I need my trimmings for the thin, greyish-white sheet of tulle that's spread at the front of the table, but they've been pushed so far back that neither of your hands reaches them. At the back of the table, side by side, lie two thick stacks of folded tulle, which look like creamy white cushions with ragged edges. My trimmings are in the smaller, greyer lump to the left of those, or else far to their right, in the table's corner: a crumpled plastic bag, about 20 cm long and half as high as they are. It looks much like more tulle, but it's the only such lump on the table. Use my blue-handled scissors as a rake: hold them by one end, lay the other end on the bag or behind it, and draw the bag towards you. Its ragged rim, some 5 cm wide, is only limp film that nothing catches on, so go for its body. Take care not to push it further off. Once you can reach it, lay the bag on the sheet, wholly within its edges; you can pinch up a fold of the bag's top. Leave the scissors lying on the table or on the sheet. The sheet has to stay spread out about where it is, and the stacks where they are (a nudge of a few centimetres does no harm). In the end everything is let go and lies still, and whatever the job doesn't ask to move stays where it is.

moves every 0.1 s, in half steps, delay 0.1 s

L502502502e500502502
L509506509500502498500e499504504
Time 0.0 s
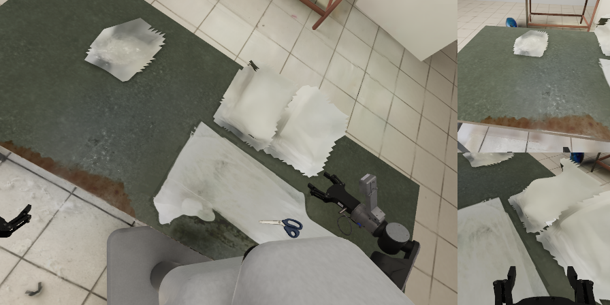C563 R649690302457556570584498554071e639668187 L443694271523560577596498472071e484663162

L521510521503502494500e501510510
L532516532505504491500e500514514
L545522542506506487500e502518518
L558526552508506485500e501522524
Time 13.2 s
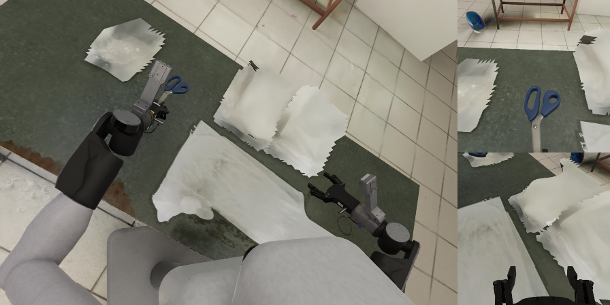C563 R649690302457556570584498554071e639668187 L517702355529568567593495464012e466671239

L421516609493464505490
L425514607494466503490e537466584
L423512607494466503490e537454588
L429510592495472505490
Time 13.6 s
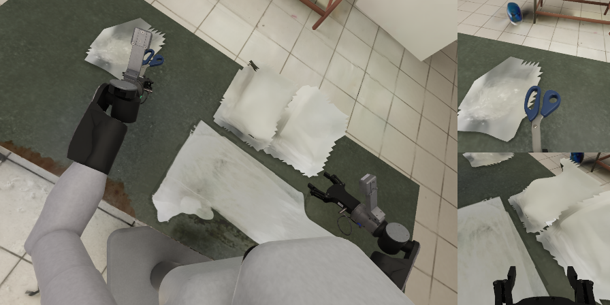C563 R649690302457556570584498554071e639668187 L499706379507572569600497492011e475666255

L445506578496476503490
L463506552496484503490
L477502533498490502490
L488502515
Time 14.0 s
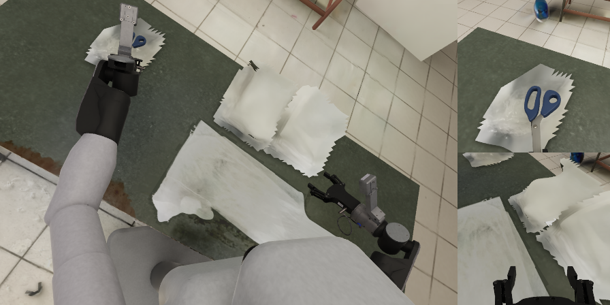C563 R649690302457556570584498554071e639668187 L491707390498573568600499504011e481660265

L496500503
hold
hold
L495508505
L491516511
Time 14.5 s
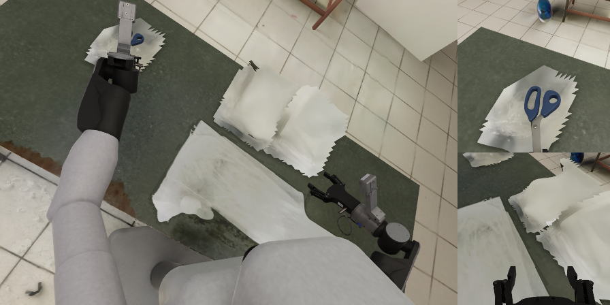C563 R649690302457556570584498554071e639668187 L490707392497573568600499505011e482657268

L482534516
L477546519
L483546510
L492540503
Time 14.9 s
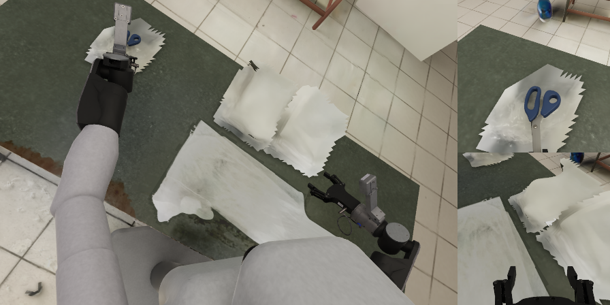C563 R649690302457556570584498554071e639668187 L487715395497573568600499505011e484655270

L498536500
L498538498
L500528468
L502518440
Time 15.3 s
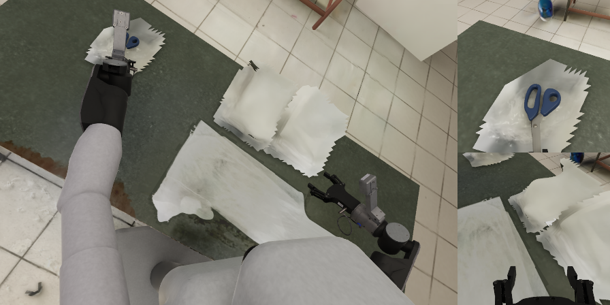C563 R649690302457556570584498554071e639668187 L488720394497573569600499505011e484657268

L498516423
L499514417
L501512415
L501512413
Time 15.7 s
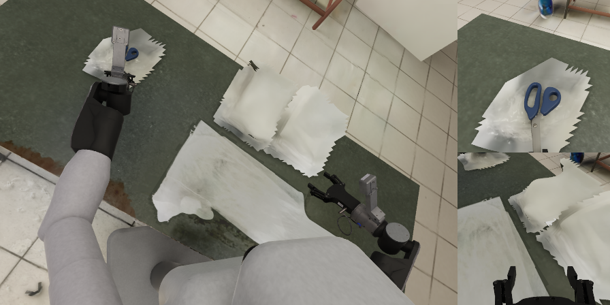C563 R649690302457556570584498554071e639668187 L488720381497573569600499505011e478666257

L501512413
L501512415
L501512415
L501510415
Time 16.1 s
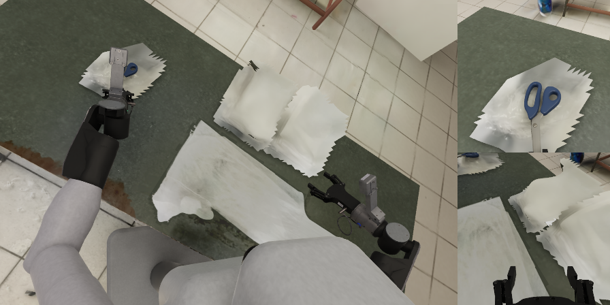C563 R649690302457556570584498554071e639668187 L489721364497573569600499505011e473674240

L501510415
L501510415
L501510417
L502510420
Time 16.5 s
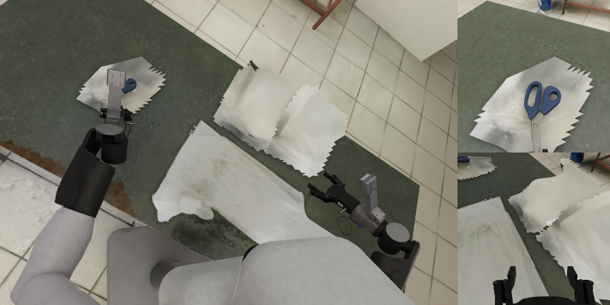C563 R649690302457556570584498554071e639668187 L489721350497573569600499505011e470677228

L502510438e478496451
L500510456e480494467
L497508477
L499508490
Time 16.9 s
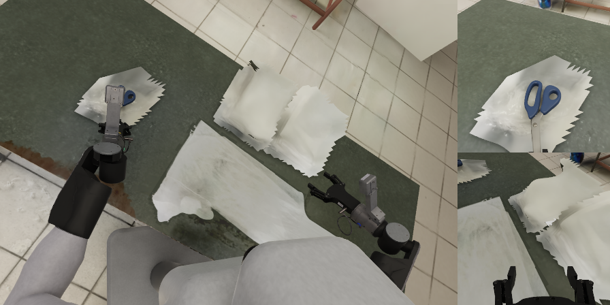C563 R649690302457556570584498554071e639668187 L490721340497573568600499505011e467677219

L497506496
L497506496
L497506496
L499506496
L499504496
L499504496
L498504498
hold
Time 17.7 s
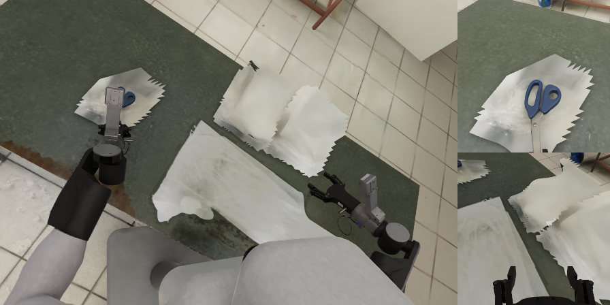C563 R649690302457556570584498554071e639668187 L490722339497573568600499505011e466677219

hold
L500488500
L500478500
L520458503504506501490
L540444503508516499490
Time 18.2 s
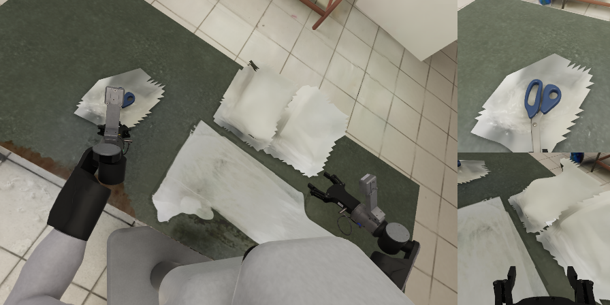C563 R649690302457556570584498554071e639668187 L491719338498574567600500504011e465677219

L582462505512534498490
L609488502516546498490
L619520498514550498490
L615538497514548498490
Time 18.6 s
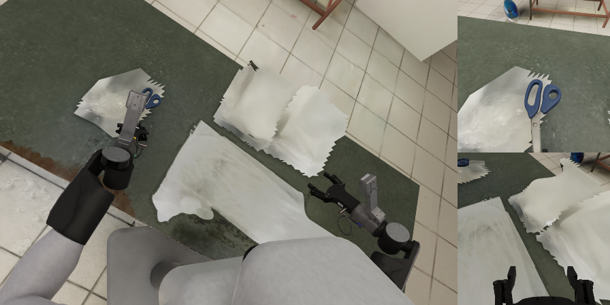C563 R649690302457556570584498554071e639668187 L508716338517568571598498479011e462674219

L573570499510530499490
L534592500504514501490
L512584500
L508560501
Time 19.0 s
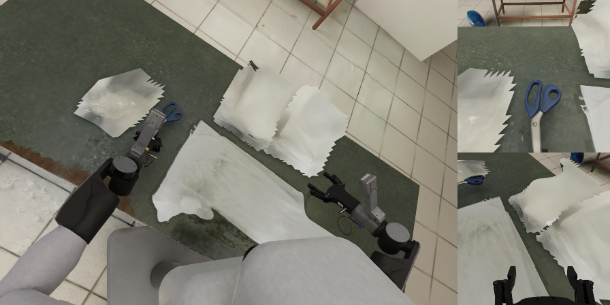C563 R649690302457556570584498554071e639668187 L520733337530565570592500461011e461674222

L505534505
L505522505
L507504507
L505498505
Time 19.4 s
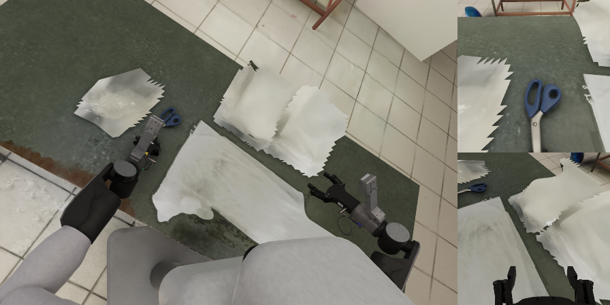C563 R649690302457556570584498554071e639668187 L520739337530564570592500461011e463675223

L505496505
L505496505
L505496505
L504496503
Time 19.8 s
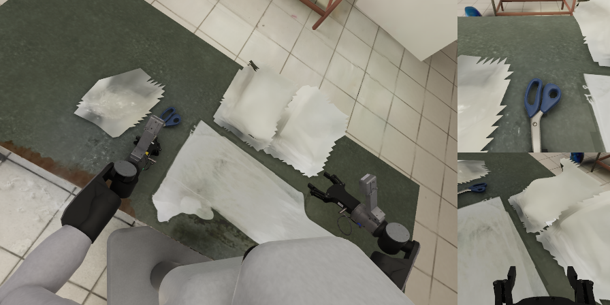C563 R649690302457556570584498554071e639668187 L521739338530564570592500461011e463675223

L502496502
L502496502
L502496502
hold
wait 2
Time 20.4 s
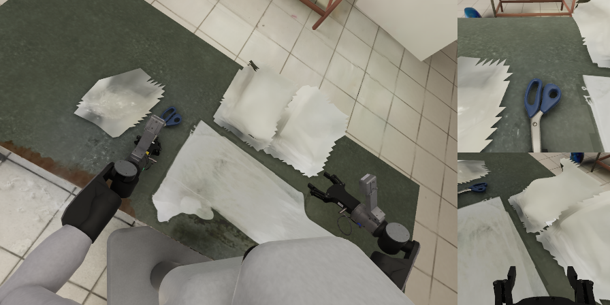C563 R649690302457556570584498554071e639668187 L521739338531564570592500460011e463675223

hold
L500500500500500500540
L500500500500500500540
L498500500500500500540
L498500500500500500532
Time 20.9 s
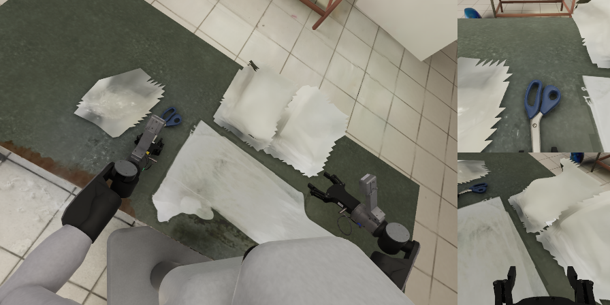C563 R649690302457556570584498554071e639668187 L521738338531564571592500460051e463675223

L498502500500500500519
L498502500500500500509
hold
hold
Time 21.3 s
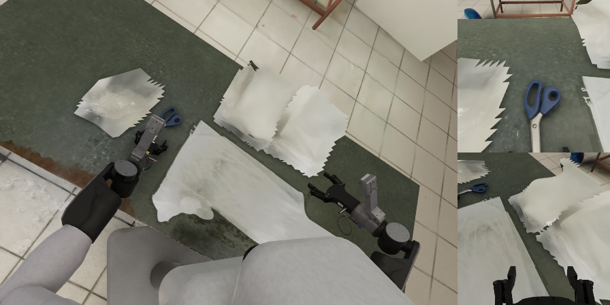C563 R649690302457556570584498554071e639668187 L521738338531564571592499460070e463675223

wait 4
L500488498
L500476498
L500448500
L500426498
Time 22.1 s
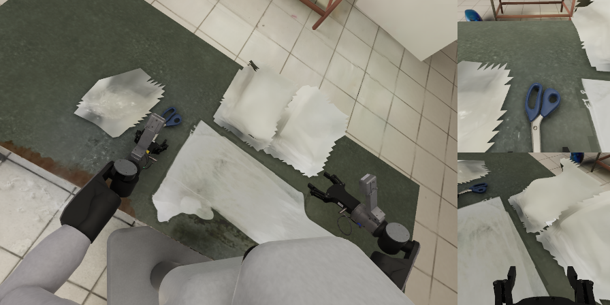C563 R649690302457556570584498554071e639668187 L521735338531564571592500460070e462674223

L489398509498500500500
L478382515496498501500
L440398541487494508500
L412426555476494511500
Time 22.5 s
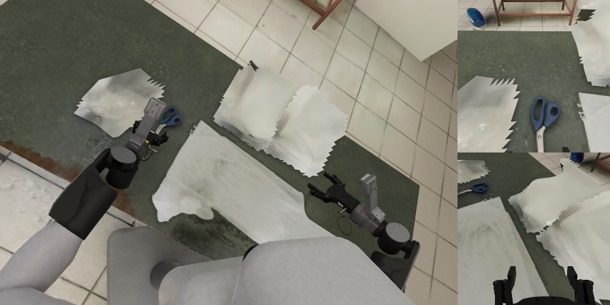C563 R649690302457556570584498554071e639668187 L516715340528570565592498462070e458670227

L390452570474490513500
L383472573472490512500
L403484564474492511500e483436586
L418486556481492510500e482430576
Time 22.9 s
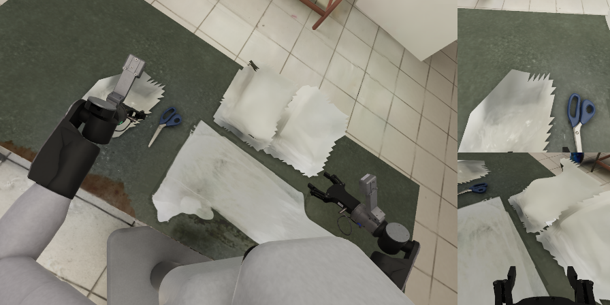C563 R649690302457556570584498554071e639668187 L495710352519584551595498468070e456662242

L441492537487496508500
L459494523491496507500
L483498508496498503500
Le497488508
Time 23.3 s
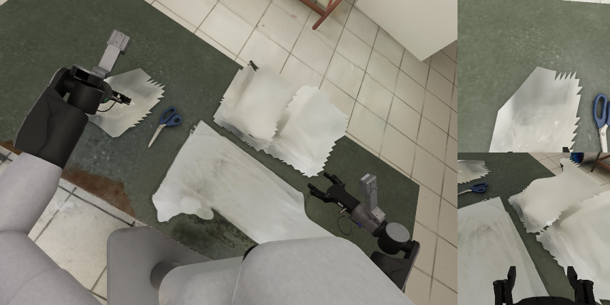C563 R649690302457556570584498554071e639668187 L486709357514588546596500470070e454654250

L504500499e496492503
hold
hold
hold
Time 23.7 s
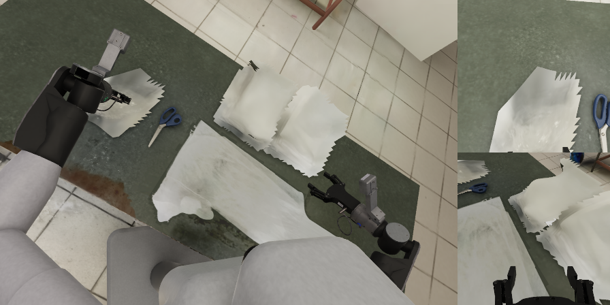C563 R649690302457556570584498554071e639668187 L486709357514588545595500470070e453653251

hold
hold
L503508506
L505516511
L509536523
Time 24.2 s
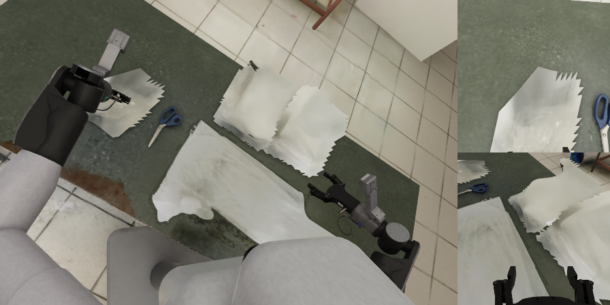C563 R649690302457556570584498554071e639668187 L486710358514588545595500470070e454652252

L514550534e518486535
L512558530e520486535
L505556525
L504548513
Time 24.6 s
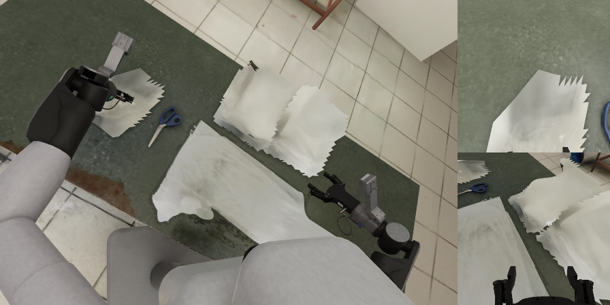C563 R649690302457556570584498554071e639668187 L488720364514588546595500470070e457651257

L505540505
L502534502
L502536498
L503532496
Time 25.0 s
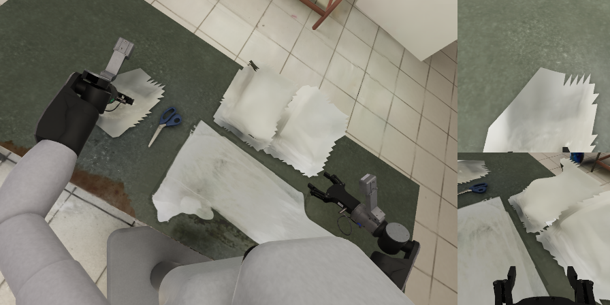C563 R649690302457556570584498554071e639668187 L488726365514588546595500470070e460652258

L503528496
L503518496
L503510496e499494504
L503508496e497494504
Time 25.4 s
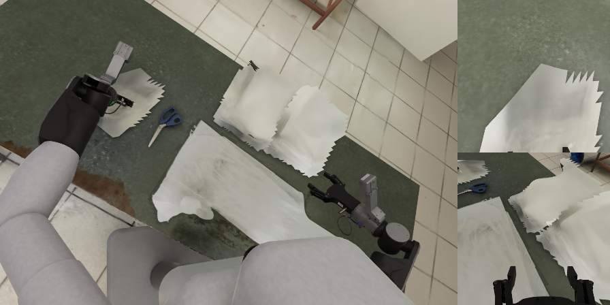C563 R649690302457556570584498554071e639668187 L489730365515588546595500470070e461653259

L499506496
L497506496
L496506497
L498506498
L498504498
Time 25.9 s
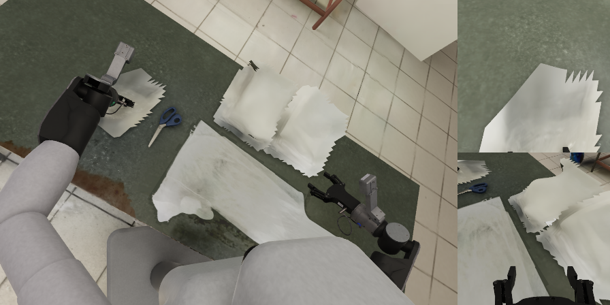C563 R649690302457556570584498554071e639668187 L488730365515588546595500470070e461652259

L499504496
L499504496
L500504498
L500504498
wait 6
L500502498498500500460
L500502498498500500460
L503504496498502500460
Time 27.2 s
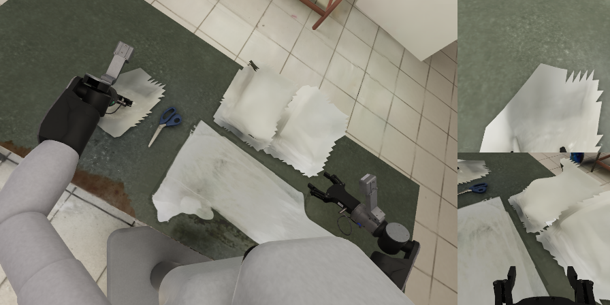C563 R649690302457556570584498554071e639668187 L488730366514588546595500470053e461652259

L501506496498502500460
L503506494498500500461
L503506494498500500464
L503506494498500500472
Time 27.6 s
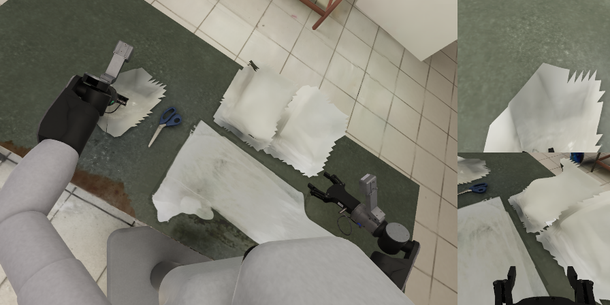C563 R649690302457556570584498554071e639668187 L488729366515588546595500470025e461652259

L503508492498500500476
L503508494498500500476
L503508494498502500476
L503506494
